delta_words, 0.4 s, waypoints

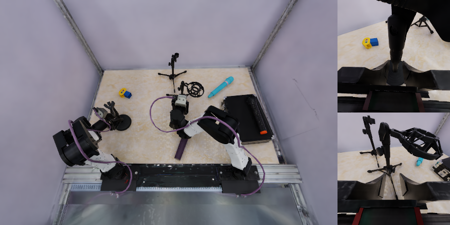R 56 763 503, 27 1 96, 96 -3 -27, 42. L -327 781 412, 64 14 76, 77 -2 -64, 44. Camera 862, -3 87 49, 100 4 0

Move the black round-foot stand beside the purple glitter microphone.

R left 7 down 4 tipaway 1 close 1 L right 0 tipaway 0 open 1
